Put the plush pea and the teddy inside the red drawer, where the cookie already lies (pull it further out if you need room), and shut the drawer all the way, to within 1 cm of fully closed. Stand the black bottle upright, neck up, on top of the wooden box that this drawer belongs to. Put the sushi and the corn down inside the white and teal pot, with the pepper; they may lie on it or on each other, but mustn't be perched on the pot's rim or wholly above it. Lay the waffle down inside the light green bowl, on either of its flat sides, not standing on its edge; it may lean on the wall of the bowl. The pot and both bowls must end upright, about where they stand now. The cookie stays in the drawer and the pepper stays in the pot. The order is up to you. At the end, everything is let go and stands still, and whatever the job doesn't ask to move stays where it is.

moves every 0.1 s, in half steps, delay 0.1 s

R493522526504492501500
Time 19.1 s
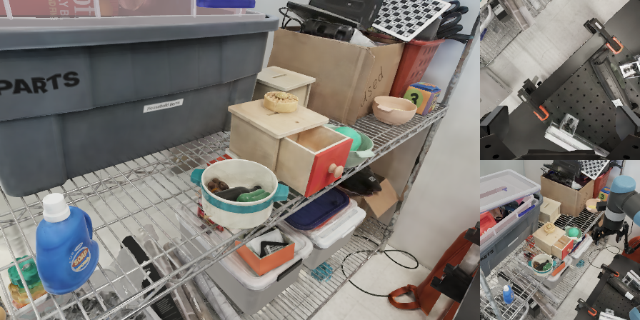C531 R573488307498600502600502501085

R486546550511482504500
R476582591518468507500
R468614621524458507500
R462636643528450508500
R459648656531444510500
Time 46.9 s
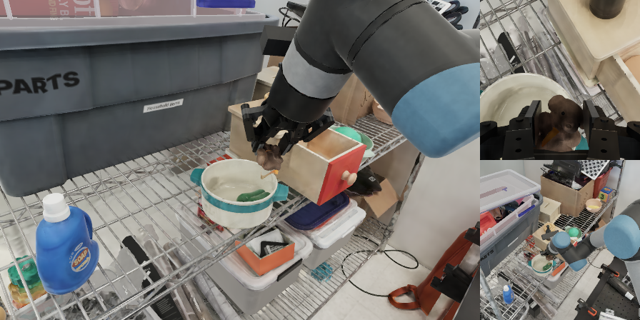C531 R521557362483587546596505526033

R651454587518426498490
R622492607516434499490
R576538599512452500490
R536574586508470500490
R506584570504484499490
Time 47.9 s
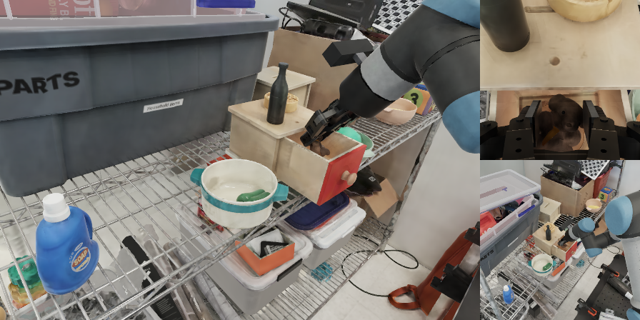C531 R541564384465583543578500563033

R488512509500500500510
R493504504500500500510
R496500499500500500510
R496498499
R498496498
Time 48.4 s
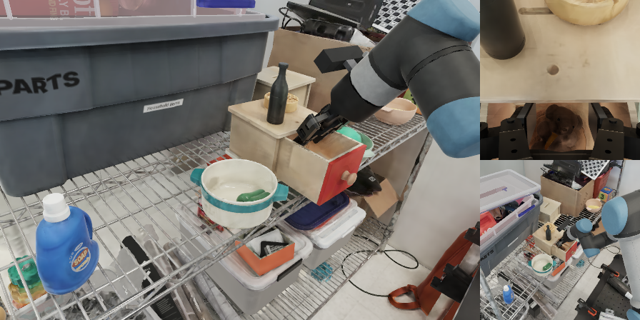C531 R539567387465583543578500563043

R498496498
hold
hold
hold
hold
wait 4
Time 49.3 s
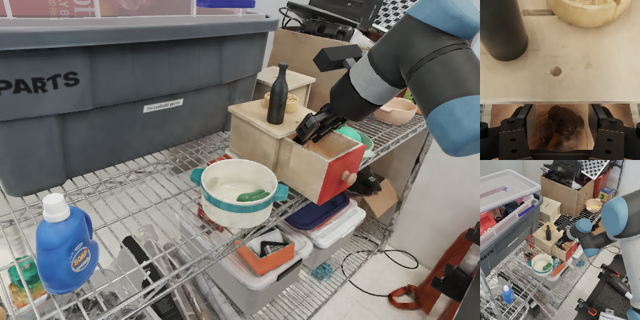C531 R538567386465583543578500563043

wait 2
R513474485
R524446468
R540414455
R552390444
R574386462492526500525
R590390481483552497525
R606416519475582497525
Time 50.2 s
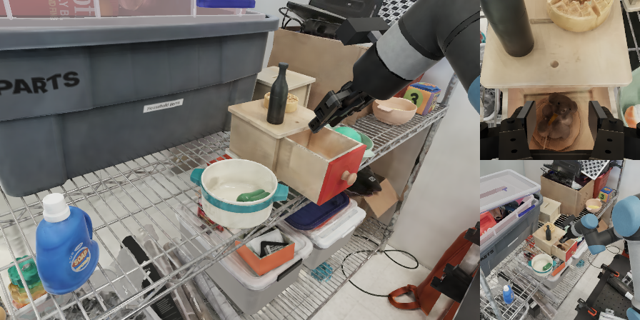C531 R544554381467583544580500560043

R614440548466604495525
R602484577462620496518
R585520597460626494500
R561554606462622494500
R543582610464616493500
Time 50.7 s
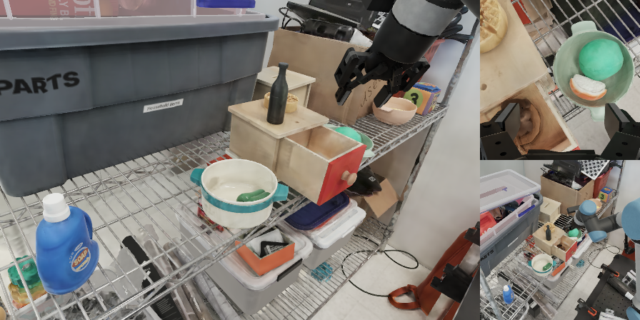C531 R558546387488591541598505518068

R526584595472594494500
R516578576478574494500
R509558551485548497500
R502540530491528498500
R501524516496516499500
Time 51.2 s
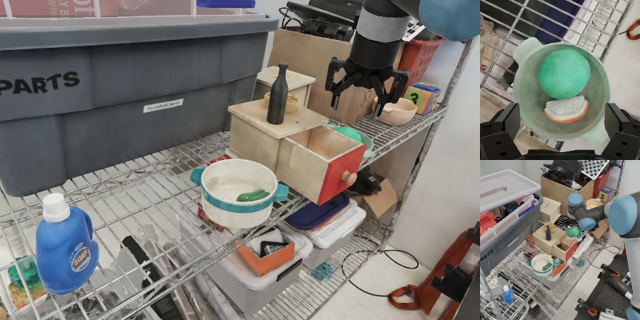C531 R564557402509596526594501465068

R499516506498508498500
R498512502
R498510500
R498508500
R500506500
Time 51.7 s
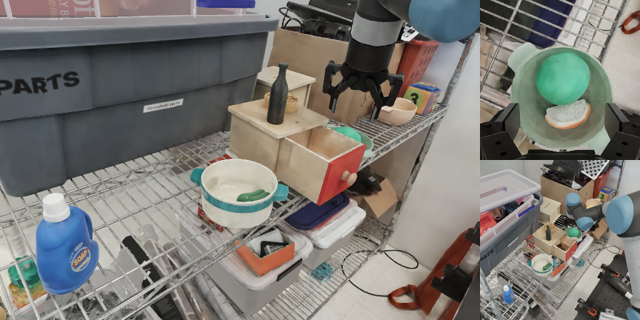C531 R564559403511596524592500460068

hold
hold
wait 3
R504522511500506502500
R509546525500514502500
R511564532500518502500
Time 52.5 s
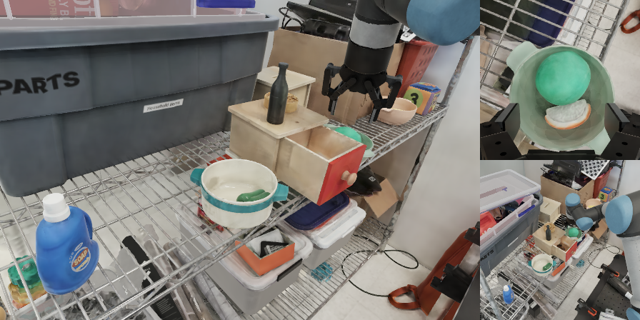C531 R564560403511596524592499460068

R514576536500520500500
R513578534500516500500
R514576528500512500500
R513570524500508500500
R512566520
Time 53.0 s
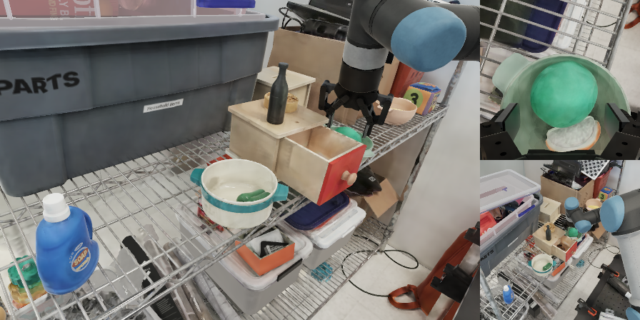C531 R565571408513597523588500453068

R509548514
R506532511
R504518507500500500460
R503510505500500500460
R503504504500500500460
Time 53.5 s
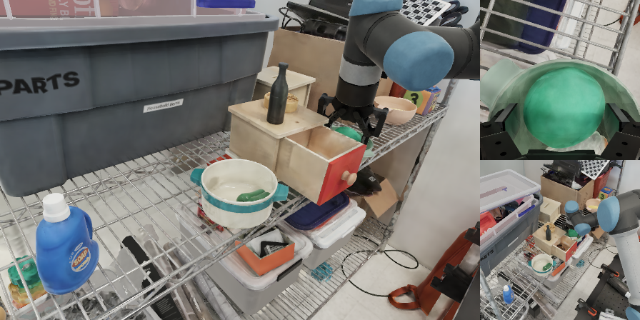C531 R566578410513597523588499452068

R503502504
R502500502500500500460
R502500502500500500460
R500500500500500500460
R500500500500500500460
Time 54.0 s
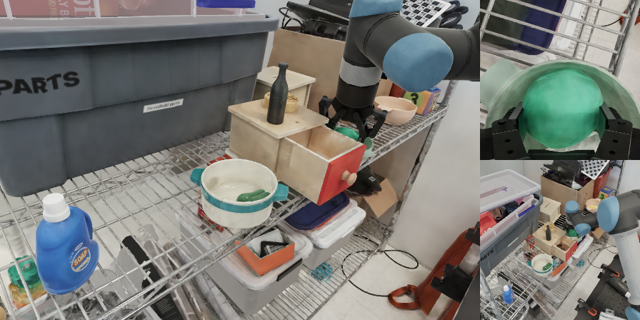C531 R567578410513597523588499452052

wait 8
R500468500
R500436500
R498402492
R497374486
R494370460498472500490
R490374433496442499490
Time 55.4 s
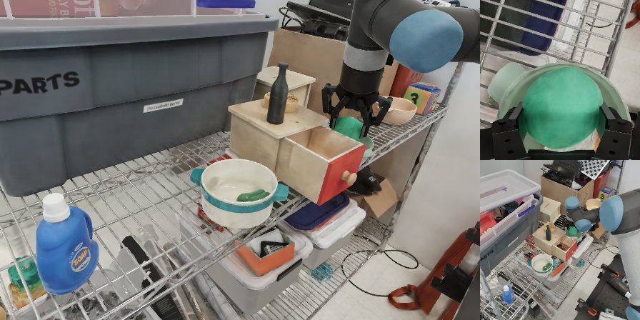C531 R567569410513597522588499452052

R482390402492410500490
R474406377489388498490
R458428368487374499490
R444446367485368499490
R421470375485366499490
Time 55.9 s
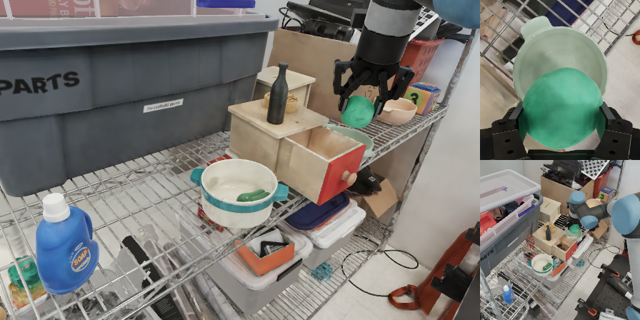C531 R564554396504598521600497495052

R403488385485364499490
R407512405487382499490
R415530424490398500490
R438550446494430499490
R457568462496456499490
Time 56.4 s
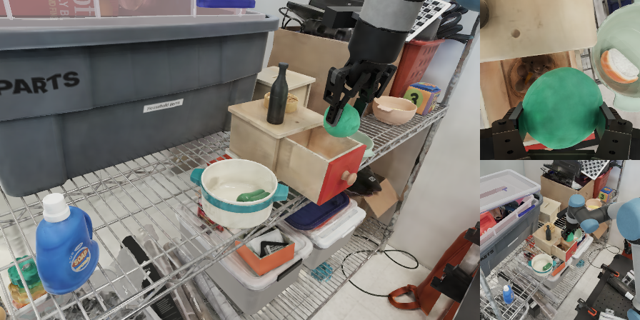C531 R552552381493599514585498553052

R474578475498476500490
R487580484498488500490
R494562489498494500514
R498542492498498500514
R499526494500498500514
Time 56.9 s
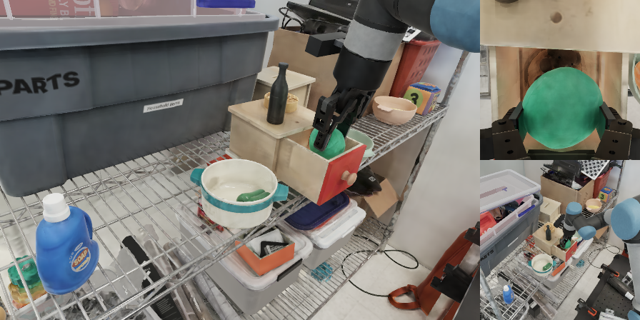C531 R547563378491599511574499568052

R499514494500500500514
R499508494500500500514
R499506494
R501504496
R501502496
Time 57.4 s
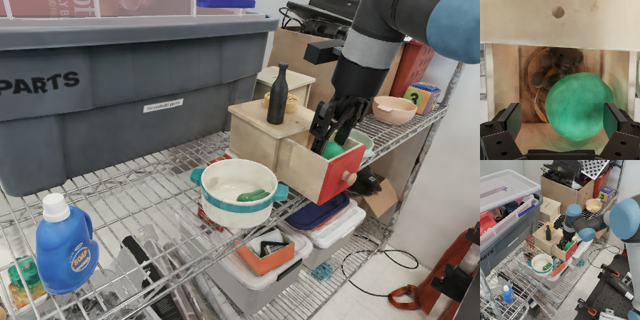C531 R547565377491599511573499568066

hold
hold
hold
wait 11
R502470500
R505440495
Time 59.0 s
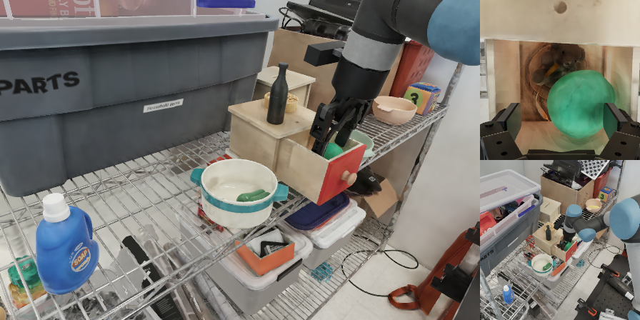C531 R547565376491599510573500568066

R525428474513500512486
R546424454528500525486
R565446429541498539479
R582466412553498548479
R575496417543498540485
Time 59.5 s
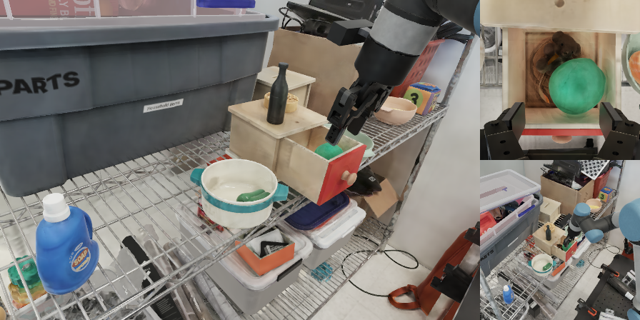C531 R551556372482596520574500568056

R565518427532500528493
R544522448517500515500
R528520466510500508500
R514514481
R508510488
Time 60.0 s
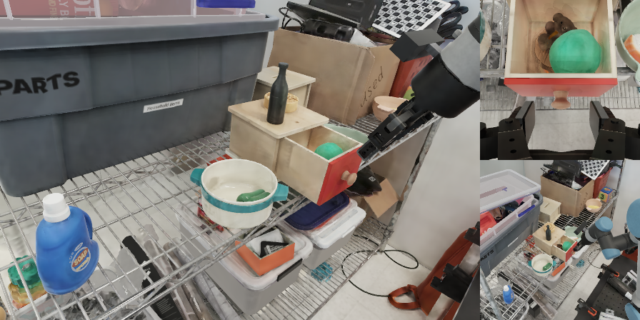C531 R560557363469589535574499568045

R505508493
R503508495
R501508496
R502506498
R500504498
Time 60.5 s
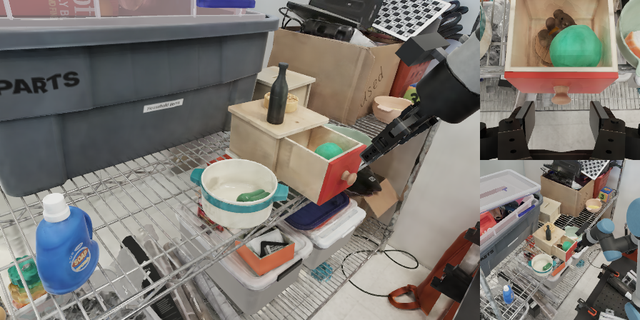C531 R561558362468588535573499568045

hold
hold
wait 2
R495526505
R490554510
R482566520
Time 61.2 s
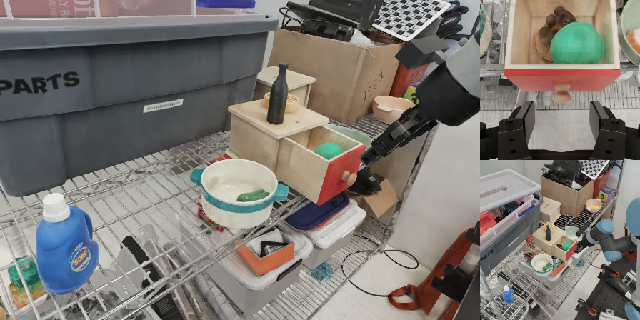C531 R560559362468588535573500568045

R474568530
R465550540
R459532547
R446516562
R432506575
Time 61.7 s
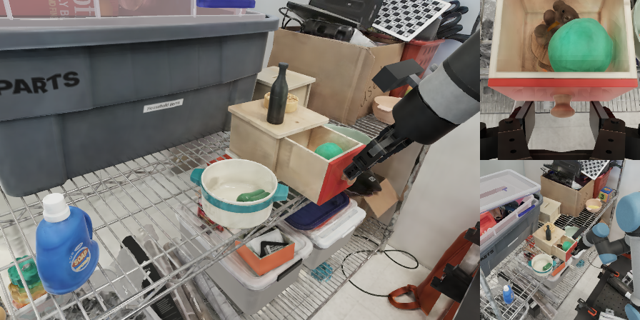C531 R557568366468588534573500568045

R423500583
R416498589
R425496581
R433496571
R445496558
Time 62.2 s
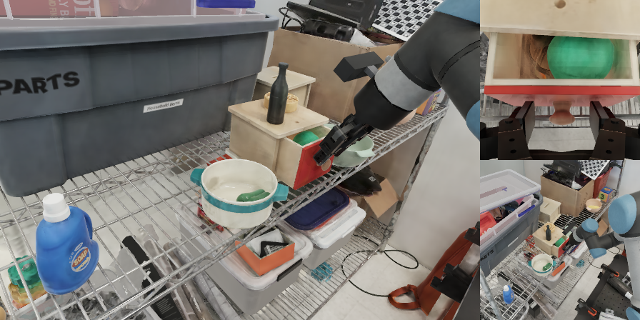C531 R546568378468588535573500568045

R453496551
R467498536
R477498525
R487498515
R491498508
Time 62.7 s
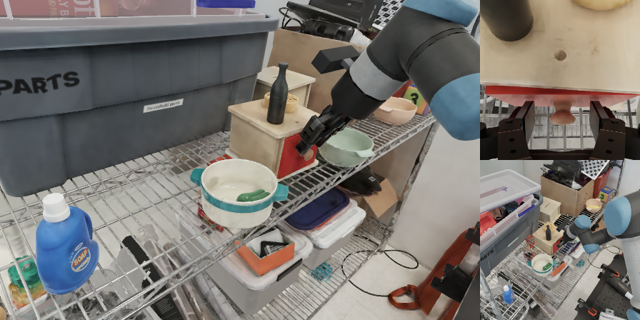C531 R540568384468588535573500568045

R495498505
R496498503
hold
hold
hold
